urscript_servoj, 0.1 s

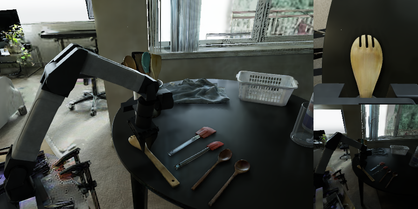R joints -12 124 94 -63 -14 -93, 389 -81 22, -1 25 -97, 99 -16 -5, 19. Camera 25 -575 518, 58 68 -46, 76 -65 -2
servoj([-0.2042, 2.1684, 1.6349, -1.0976, -0.2503, -1.6167])
rq_move(189)

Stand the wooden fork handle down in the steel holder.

servoj([-0.1971, 2.1138, 1.7871, -1.2745, -0.2458, -1.6117])
rq_move(233)
